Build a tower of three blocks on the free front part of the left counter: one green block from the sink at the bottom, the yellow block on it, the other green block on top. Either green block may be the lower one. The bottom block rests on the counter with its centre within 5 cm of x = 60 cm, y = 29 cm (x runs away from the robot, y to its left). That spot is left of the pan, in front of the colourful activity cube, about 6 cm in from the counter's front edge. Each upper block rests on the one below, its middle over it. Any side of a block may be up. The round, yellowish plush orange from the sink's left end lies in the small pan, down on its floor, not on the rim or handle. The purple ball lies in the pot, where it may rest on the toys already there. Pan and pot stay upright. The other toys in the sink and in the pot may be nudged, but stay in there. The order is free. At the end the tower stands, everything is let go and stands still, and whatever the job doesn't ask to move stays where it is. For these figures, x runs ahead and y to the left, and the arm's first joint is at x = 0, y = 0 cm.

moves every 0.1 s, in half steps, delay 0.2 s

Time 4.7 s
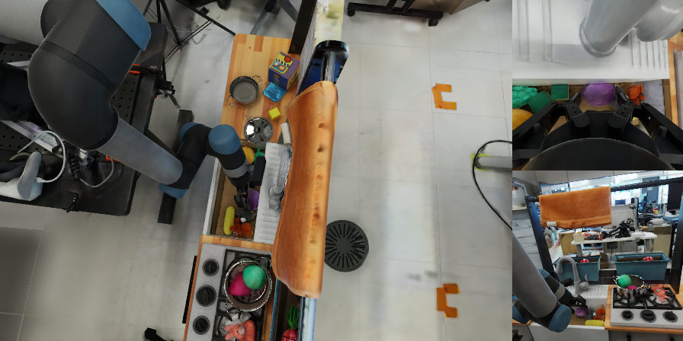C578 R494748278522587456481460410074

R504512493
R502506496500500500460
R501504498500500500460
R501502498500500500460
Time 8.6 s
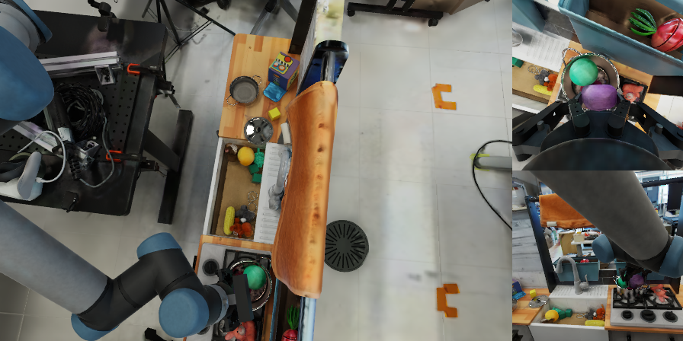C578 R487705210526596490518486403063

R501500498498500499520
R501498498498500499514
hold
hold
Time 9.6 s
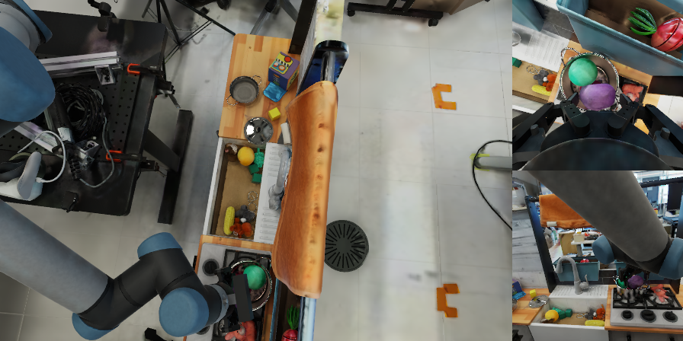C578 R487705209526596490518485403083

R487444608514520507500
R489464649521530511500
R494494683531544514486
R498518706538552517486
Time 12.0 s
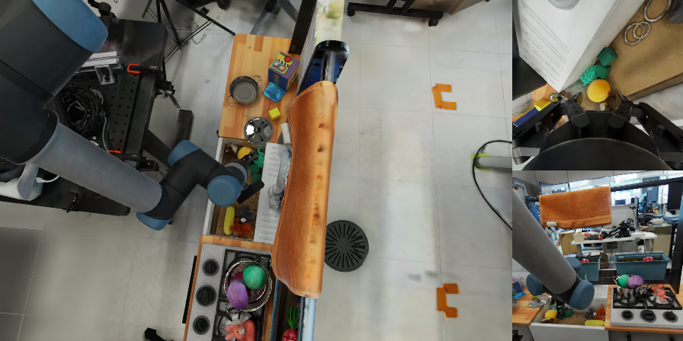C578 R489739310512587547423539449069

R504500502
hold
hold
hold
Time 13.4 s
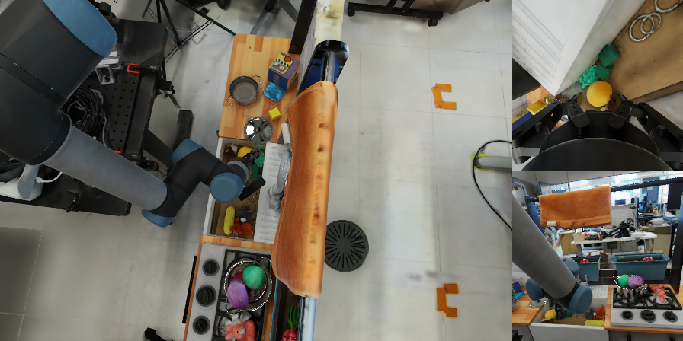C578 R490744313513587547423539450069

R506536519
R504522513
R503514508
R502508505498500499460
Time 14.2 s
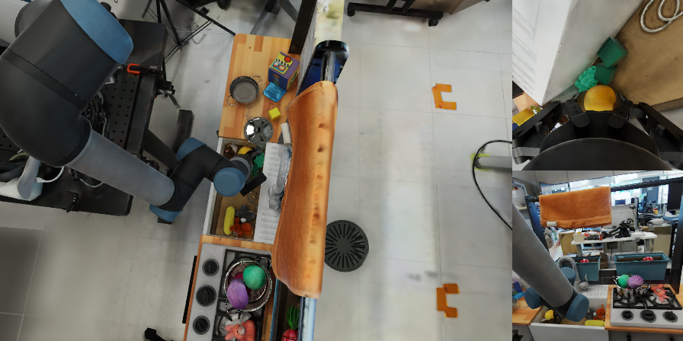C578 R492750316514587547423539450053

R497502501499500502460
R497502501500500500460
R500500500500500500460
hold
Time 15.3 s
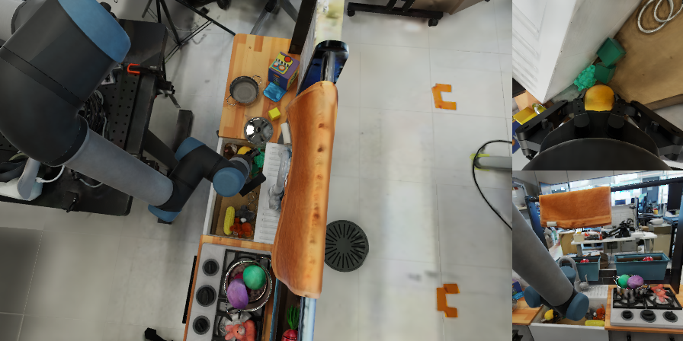C578 R490747315513588547423538450049

R459330510487492504490
R461320541482490504490
R472332587477486506490
R483346622474484507490
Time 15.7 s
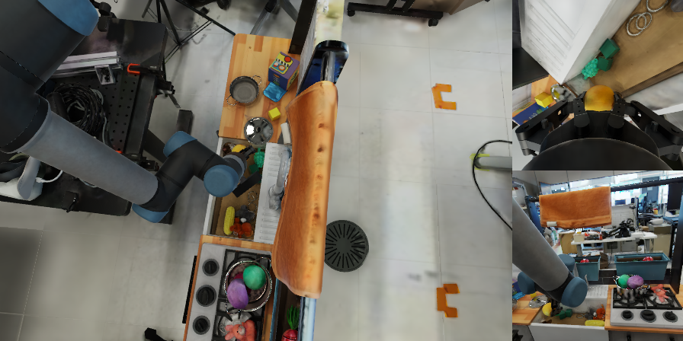C578 R486730314511589544423535447049

R497378656472484506490
R507402676471484508490
R518436689472484506490
R524462694472484506490
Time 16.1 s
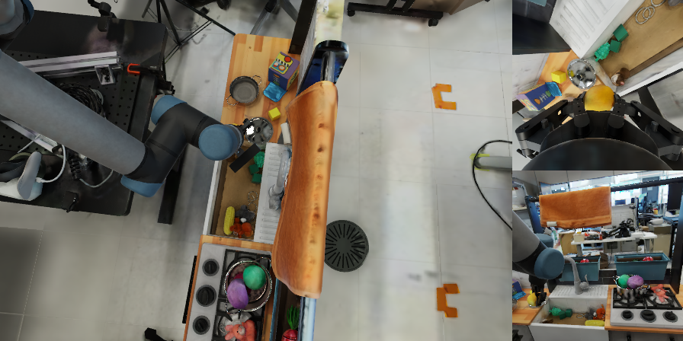C578 R484713329505594535426527438049

R527492684475486505490
R529512672478488504490
R528534642483490503490
R524552616487492503490
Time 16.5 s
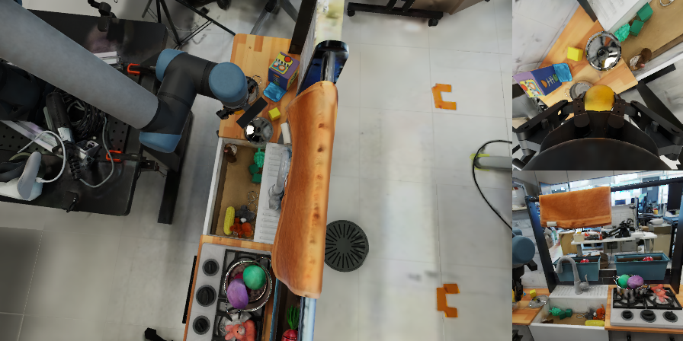C578 R487710352500597524429517431049

R519560582490494502490
R515562555495496502490
R510552532
R507540517
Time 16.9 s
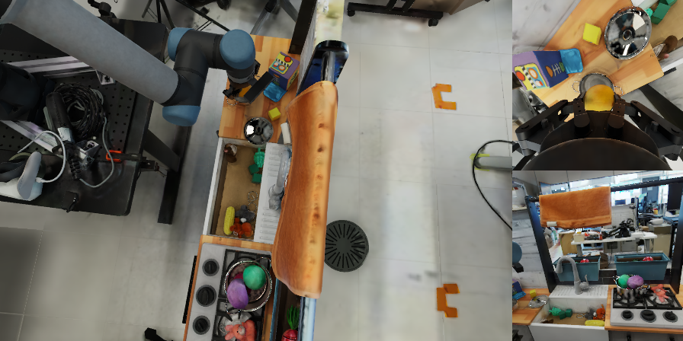C578 R489716365498598519432513428049

R505526507
R503516504
R504508502499500497520
R504504500499500497520
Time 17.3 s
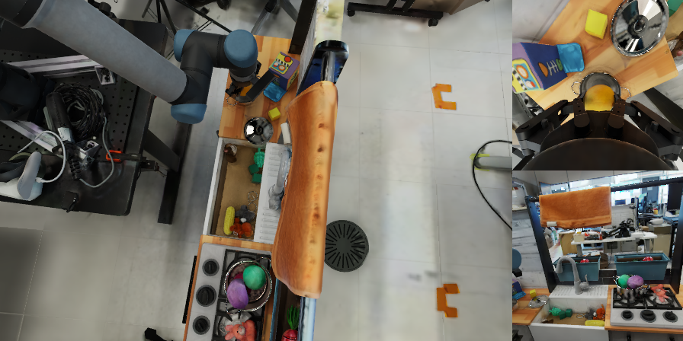C578 R489721367497598519432512428049

R504502500499500497520
R502500501500500500520
R500500500500500500514
hold
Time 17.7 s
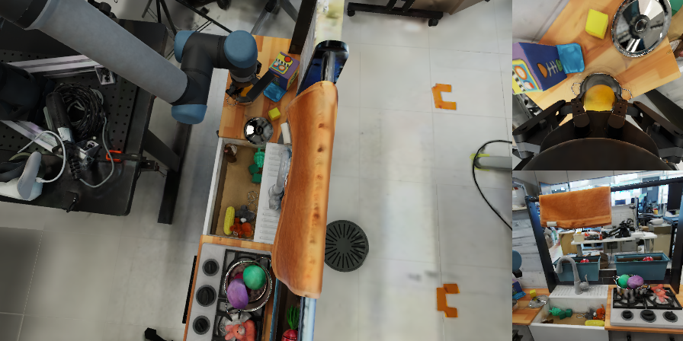C578 R490722367498598519432512428069

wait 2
R500480500
R500460500
R498434477498496499500
R498412456497492496500
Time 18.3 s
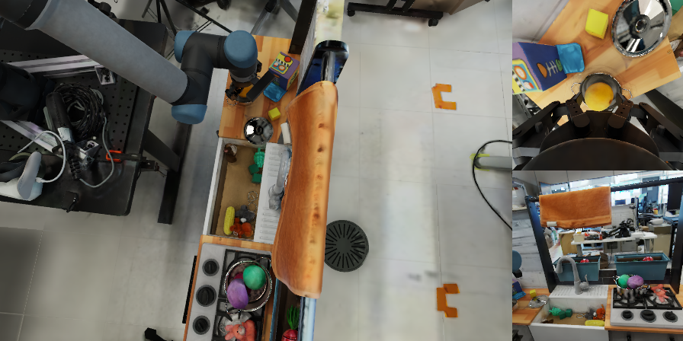C578 R490721367498598519432512428069

R494420407493480492500
R493432364490470488500
R492468327485458486476
R491496302482448482476
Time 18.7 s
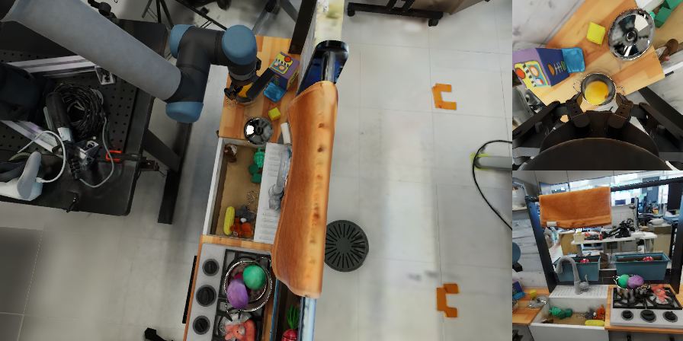C578 R489713361499599517436512424069

R494530292480440478476
R496556289478436477490
R500584298476434477492
R502606308478434477500
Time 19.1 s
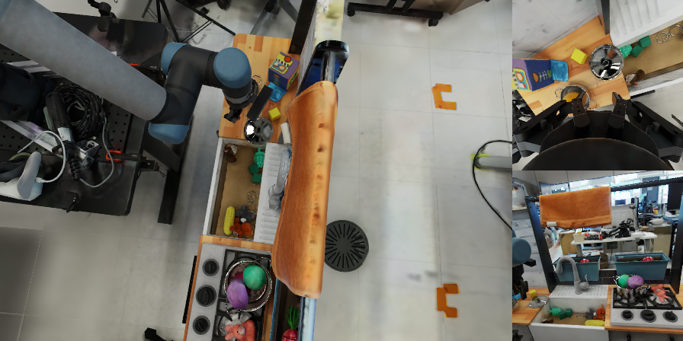C578 R488712341503599511452511413049

R507620333479442480500
R510630357481448484500
R515626391484460487500
R518620417488468489500
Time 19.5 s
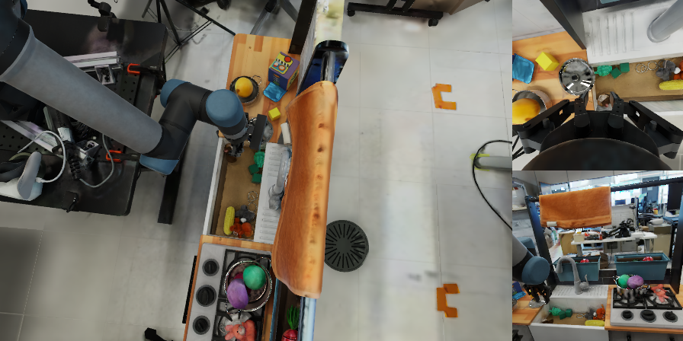C578 R489726316511599503481505402045

R519604445493478492500
R519588463494486495500
R514566478497492496500
R509546487
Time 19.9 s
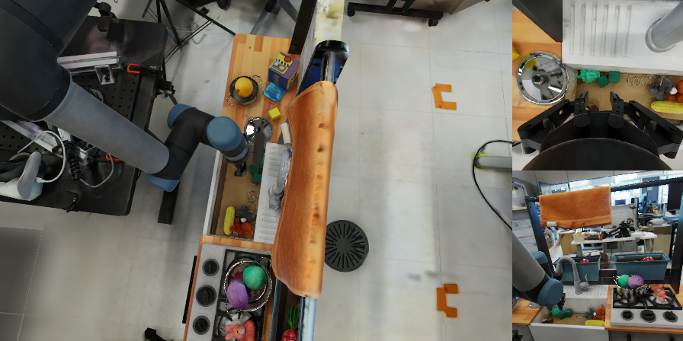C578 R491740307515599500494501400045

R505528491
R504516493
R503508495
R503504495
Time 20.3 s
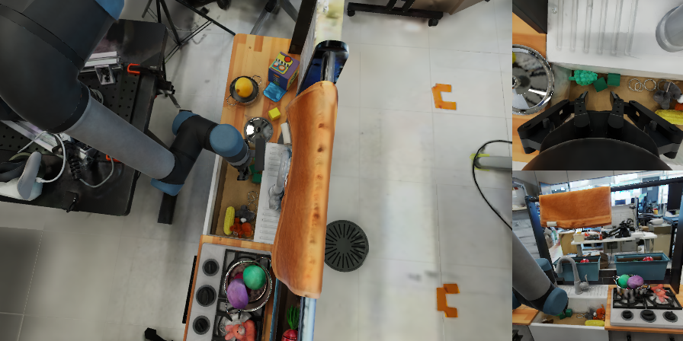C578 R492745306515599499495500400045

R503502495
R503500495
R502500496
hold
hold
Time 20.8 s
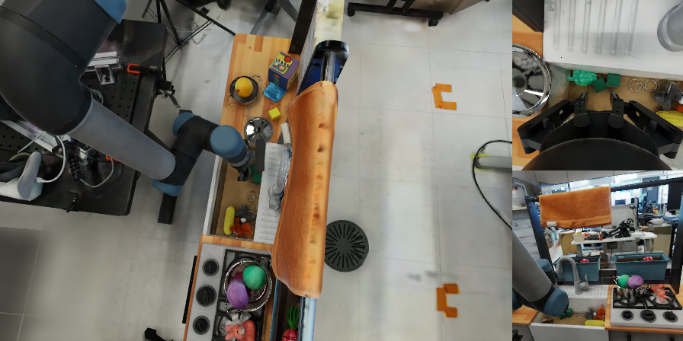C578 R492746305515599499495500400045

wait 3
R500506500
R501514498
R502520496
R502526496
R502528496
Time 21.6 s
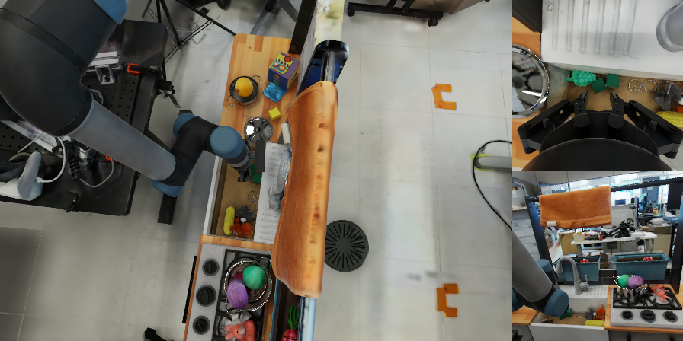C578 R492747305516599499495500400045

R501530498
R501530498
R503530499
R503526499
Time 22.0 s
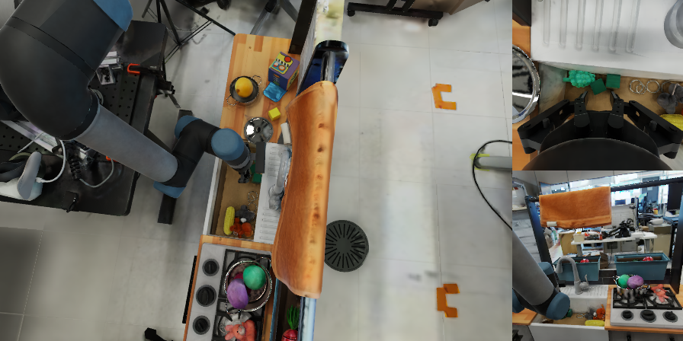C578 R493750305516599499495500400045

R504520500
R506514501
R506510501
R506506501
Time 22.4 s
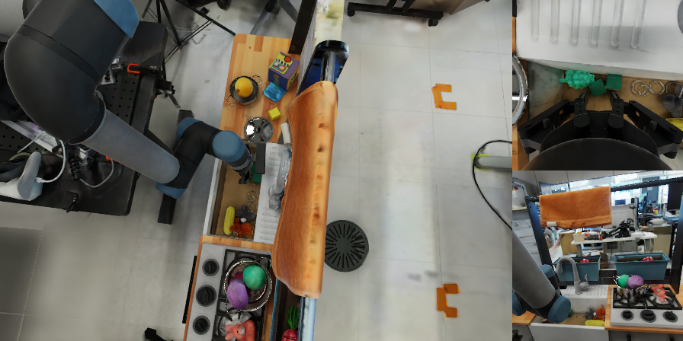C578 R493753304516599499495500400045

R504504502
R504502502
hold
hold
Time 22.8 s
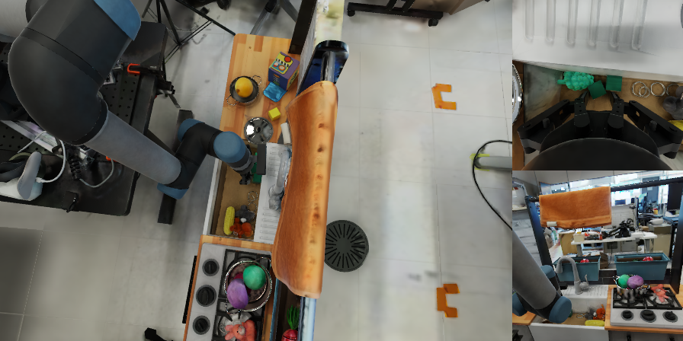C578 R494754304516599499495500400045

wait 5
R501500503500502500460
R501500503500502500460
R501500503500502500460
hold
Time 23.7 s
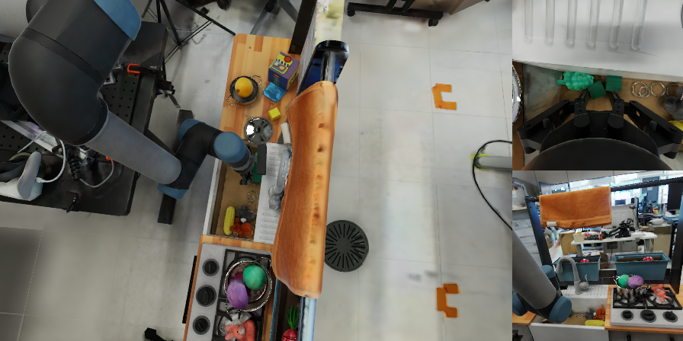C578 R494754304516599499495500400045

R501500503500500500470
R500500504500500500470
R501500503500500500470
hold
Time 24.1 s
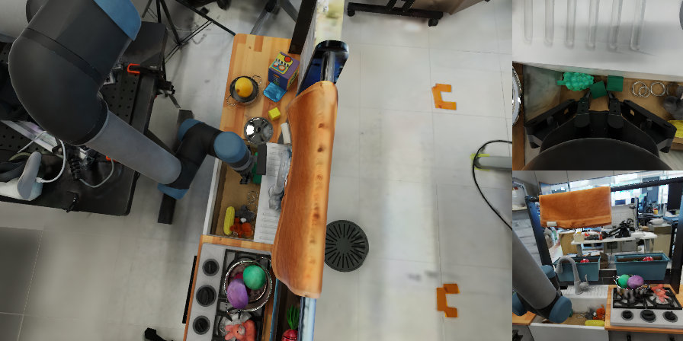C578 R494754304516599499494500400030

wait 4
R497480501
R496460500
R493422505
R491390509498502499490
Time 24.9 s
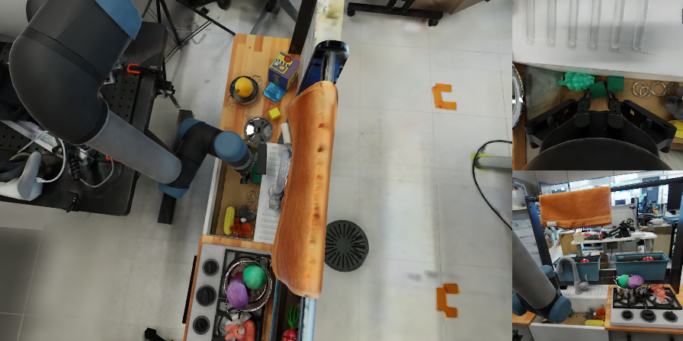C578 R494753305516599499494500400030

R490354529499506497490
R488328546497510496490
R488316577498514495490
R488310604496516494490
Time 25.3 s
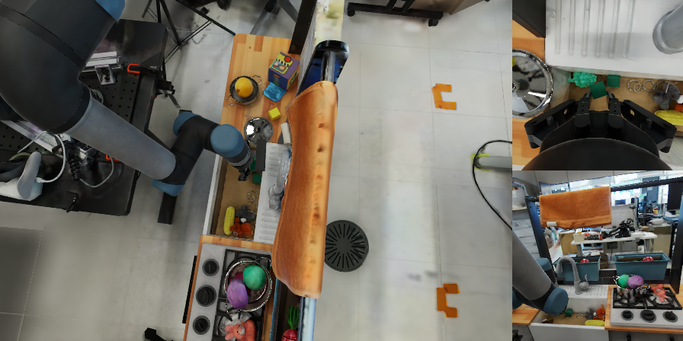C578 R493740307516599499493500400030

R487324635497520492490
R489338658497522489490
R490364681497526489490
R491384698497526489490
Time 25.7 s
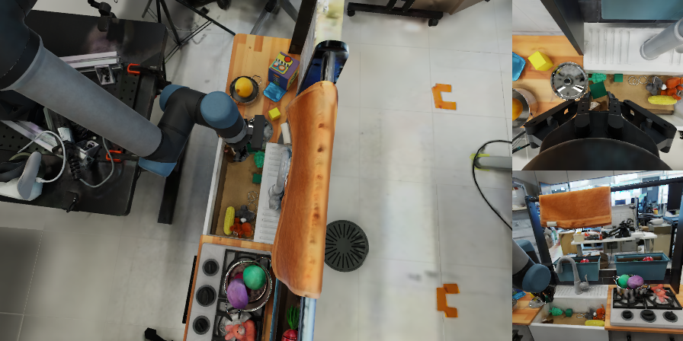C578 R492719320518598496486499401030

R494412710497528489490
R495432720495528488490
R497460725495528488490
R498480728495528488490
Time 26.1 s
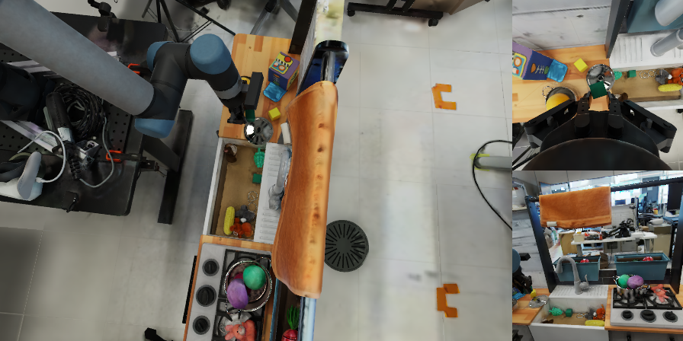C578 R491706344522597493475498403030

R499506726497526489490
R501528723497524487490
R502554703498522490490
R502576685498518490490
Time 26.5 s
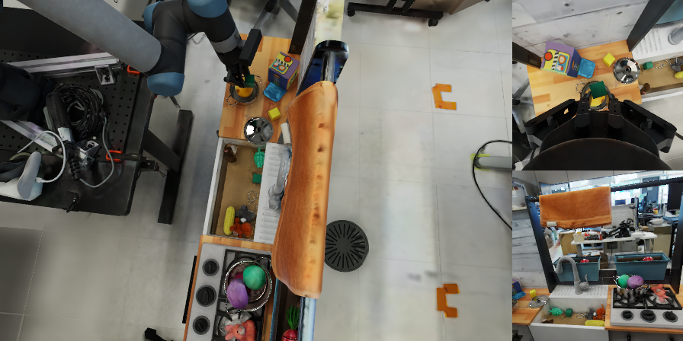C578 R491705371525596488464498407030

R501590648497514492490
R501600617498512495490
R500594579499508497490
R499588551499506497490
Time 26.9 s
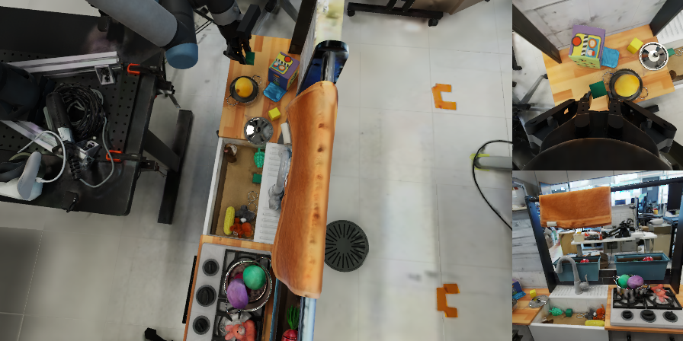C578 R491714392528595485457498410030

R499570529
R500556513
R501540507
R501528503
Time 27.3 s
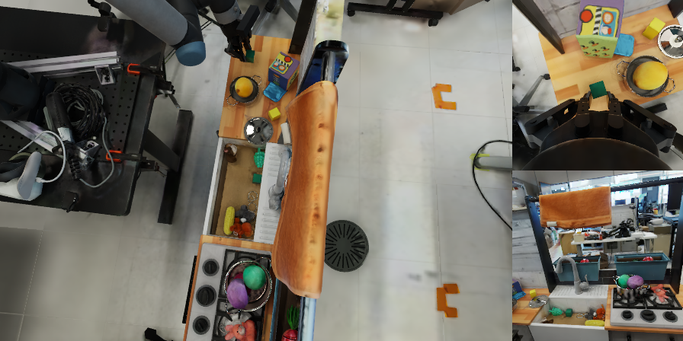C578 R491723398528595484455498411030

R502518501
R500512500
R500508500
R500504500
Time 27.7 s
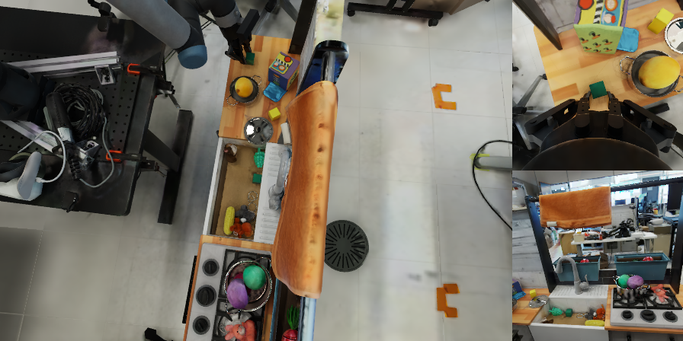C578 R491727398528595484455498411030

hold
hold
hold
hold
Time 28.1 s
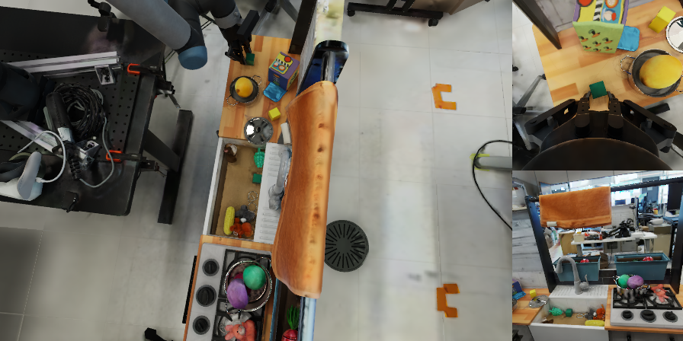C578 R491728398528595484455498411030

R500500500500500500514
R500500500500500500513
R500500500500500500513
R500500500500500500513
R497480501500500500507
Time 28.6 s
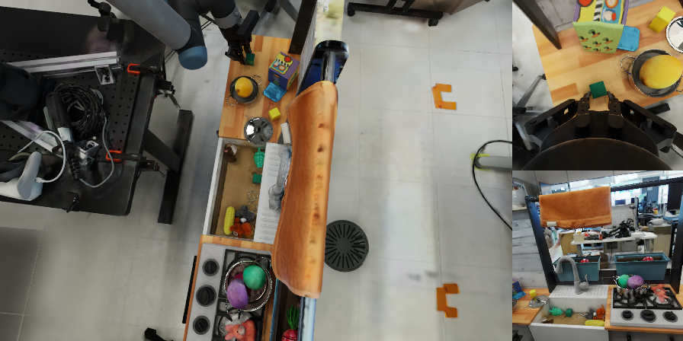C578 R491728398528595484455498411036

R495462502
R502434487500492500500
R510408471500484500500
R530402432500464500500
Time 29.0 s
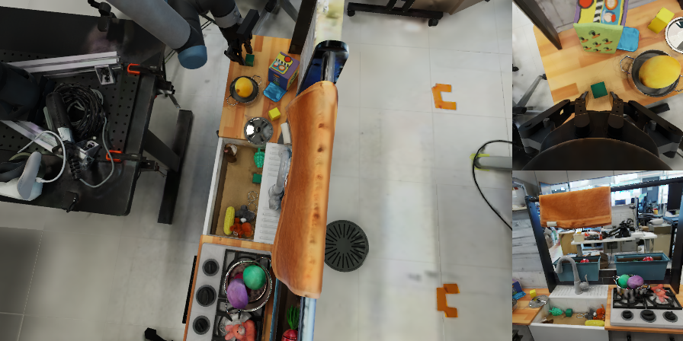C578 R491726398528595484455498411043

R549400395500446500500
R565418360498424499500
R576436337499406497500
R582460322499396497500
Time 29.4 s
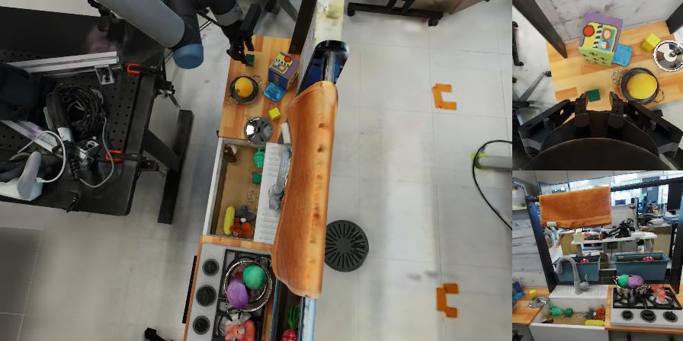C578 R495715390530595489470498405043

R585480316500392496500
R579500323500400496500
R577514332500408496500
R565530356499426497500
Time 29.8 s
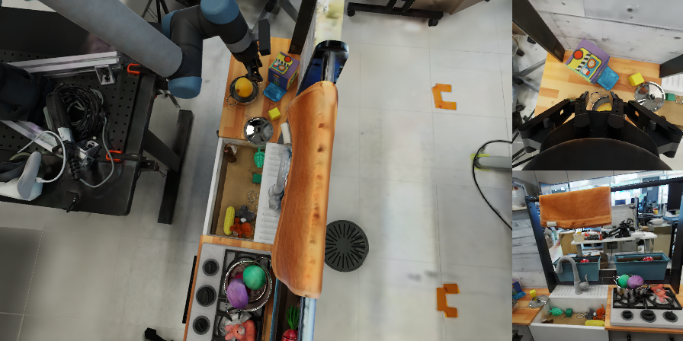C578 R505711369533594502513498401043

R555542375499442497500
R541550406501460498500
R528554431501474498500
R517546457500486500500
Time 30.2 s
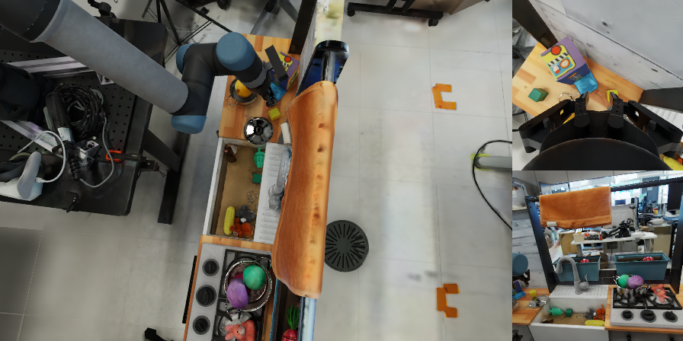C578 R513715353532594512542497409043

R508538475500492500500
R503524486
R502514492
R501508494
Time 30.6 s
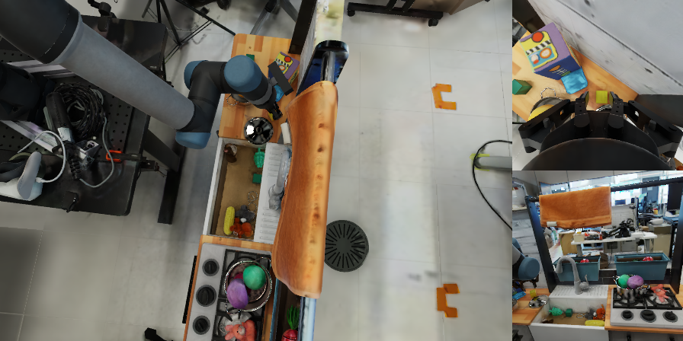C578 R515720348531594514547497412043

R500504496
R500502496
hold
hold
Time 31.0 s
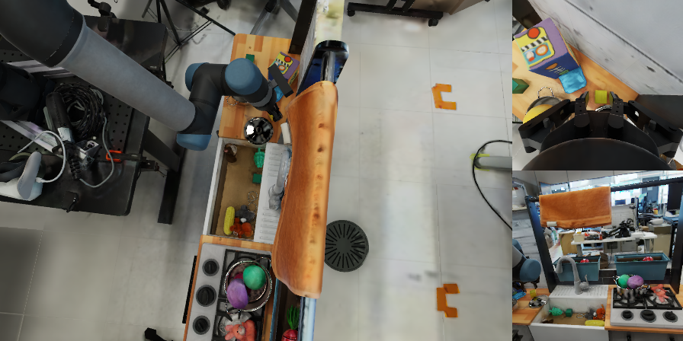C578 R515721348531594514548497412043

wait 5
R503504499503502499500
R504508497503506499500
R505516496504506497500
R505522496504506497500
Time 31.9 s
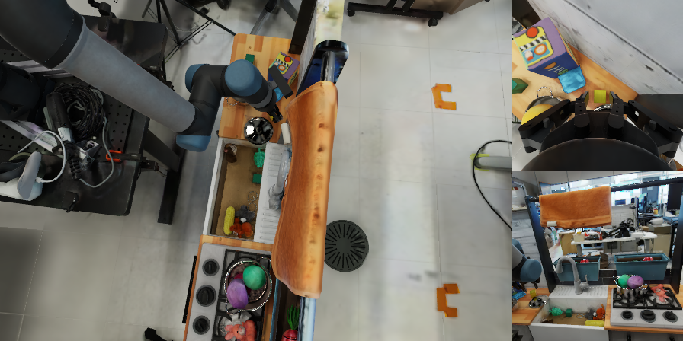C578 R515721347531594514547498412043

R505526496503506499500
R504530497
R501532498
R501532498
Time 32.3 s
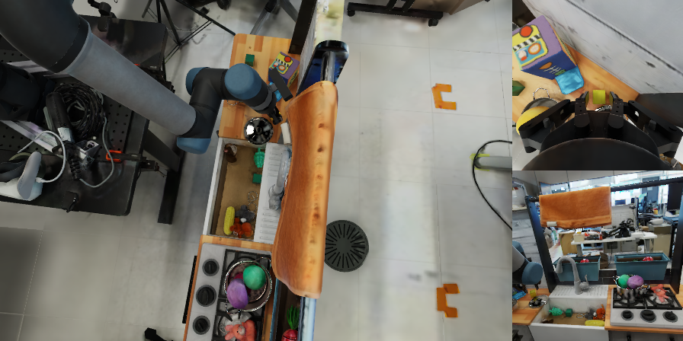C578 R515724347532593515545498411043

R500524500500500500460
R500518500500500500460
R500510500500500500460
R500506500
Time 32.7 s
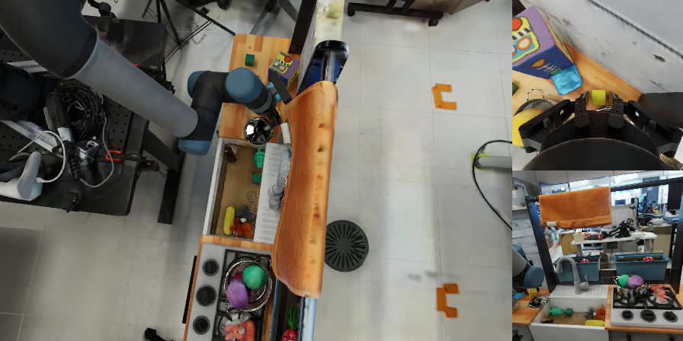C578 R515727346532593515544499410042

R500502500500500500473
R500502500500500500473
R500502500500500500473
hold
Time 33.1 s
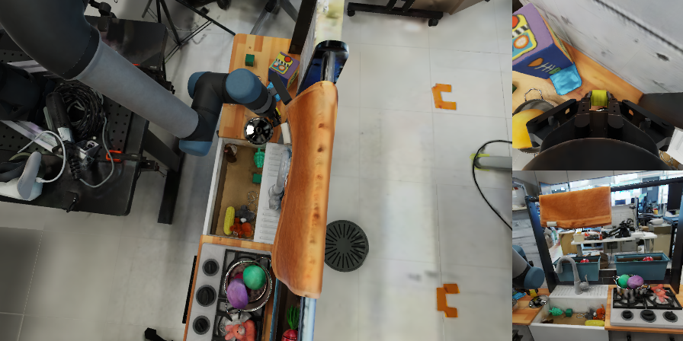C578 R515728346533593515544499410027

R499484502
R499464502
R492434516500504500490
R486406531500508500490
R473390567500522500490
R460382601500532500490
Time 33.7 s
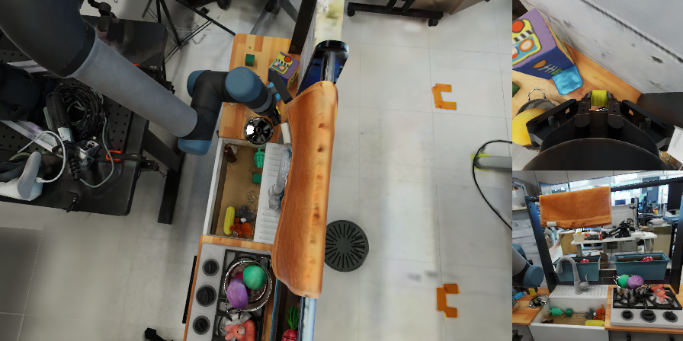C578 R515725347532593515544499410027

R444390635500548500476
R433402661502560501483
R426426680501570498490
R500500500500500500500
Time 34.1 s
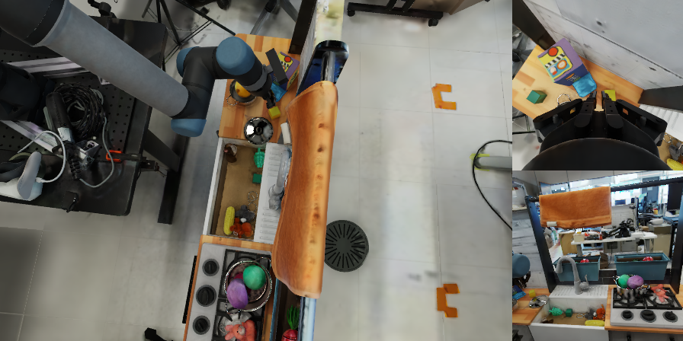C578 R510711359534594510530499405004

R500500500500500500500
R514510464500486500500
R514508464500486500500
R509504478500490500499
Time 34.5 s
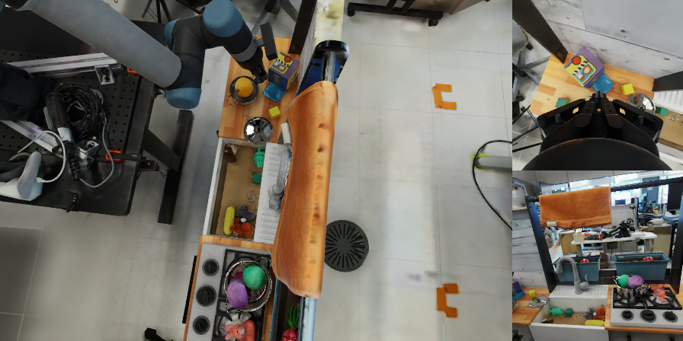C578 R507708368534594506519499402001

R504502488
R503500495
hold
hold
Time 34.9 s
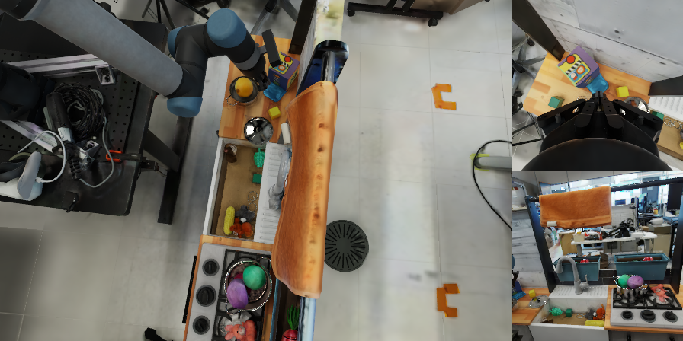C578 R508709365534594507523499403001

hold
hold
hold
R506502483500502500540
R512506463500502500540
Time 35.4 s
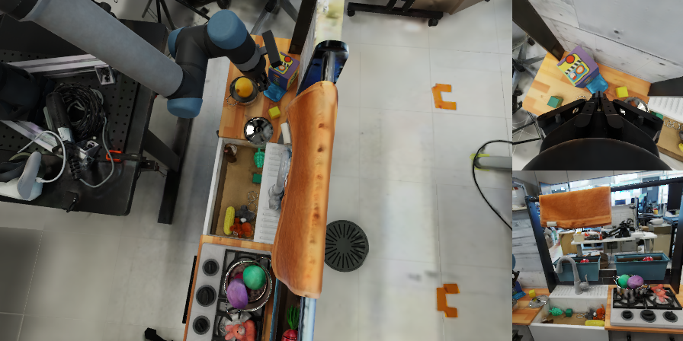C578 R508709365534594508523499403001

R526520435500490500540
R538532412500476500540
R545546404497464501527
R546556402497454501511
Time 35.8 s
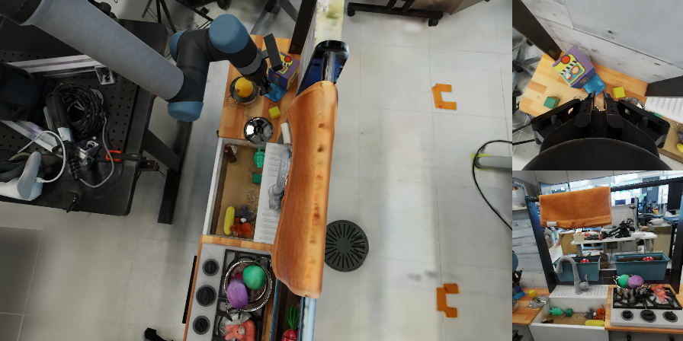C578 R510710360534594508525499403032

R538560421497462501500
R530560437498470499500
R519550458500482500500
R511540474500490500500
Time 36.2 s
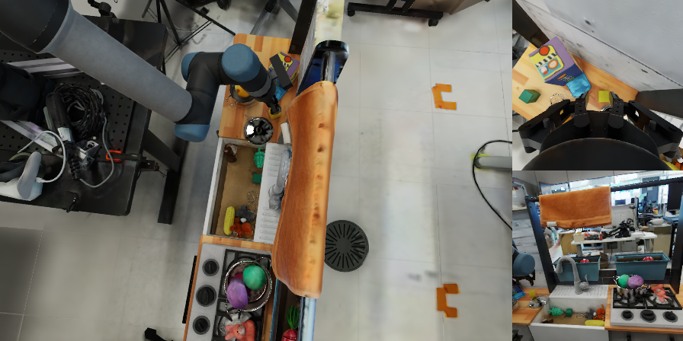C578 R515717349532594512541498409043

R505526487
R502516492
R502508496
R501504498
